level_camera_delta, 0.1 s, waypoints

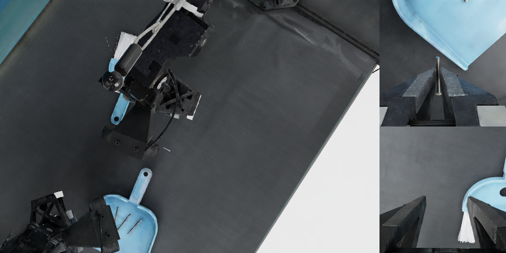R -59 631 125, 0 100 0, -94 0 35, 39. L -226 656 -125, 3 100 3, 32 2 -95, 2. Camera 713, 0 99 11, 100 0 0

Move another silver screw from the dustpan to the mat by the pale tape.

R464507508499501501506 L464509506498499502498
